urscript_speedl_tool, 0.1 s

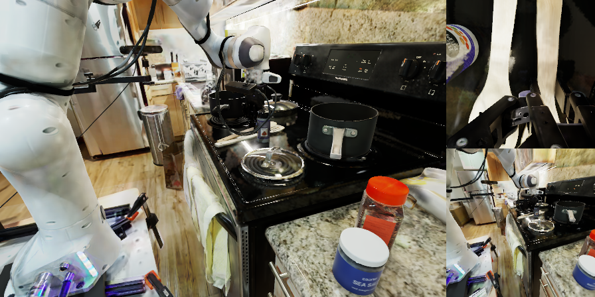R 103 305 810, -6 100 -4, -60 0 80, 24. Camera 307, -3 44 90, 100 6 0

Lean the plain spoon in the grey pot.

speedl(in_tool([0.000, 0.000, 0.000, 0.00, 0.00, 0.00]), a=5)
rq_move(255)
